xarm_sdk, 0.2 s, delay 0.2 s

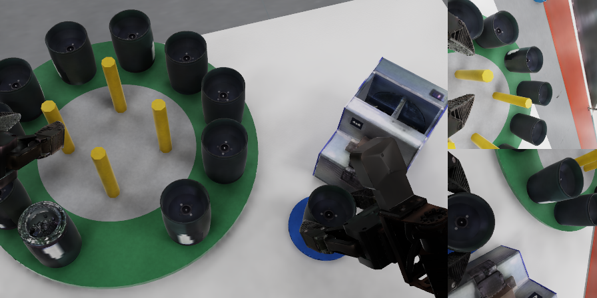R 428 -193 70, 59 24 -77, 37 -93 -1, 69. L 595 199 160, 70 -31 -64, -39 -92 2, 55. Camera 122 13 838, 49 -9 -87, -17 -98 0
right.set_servo_cartesian([427.6, -192.8, 70.1, -179.4, -39.6, 21.3])
right.set_gripper_position(622)
left.set_servo_cartesian([595.4, 198.6, 159.8, 177.8, -50.1, -21.3])
left.set_gripper_position(497)

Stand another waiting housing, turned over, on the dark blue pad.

right.set_servo_cartesian([428.8, -193.0, 66.3, -180.2, -40.0, 21.9])
right.set_gripper_position(590)
left.set_servo_cartesian([596.6, 199.4, 158.7, 179.9, -49.6, -23.0])
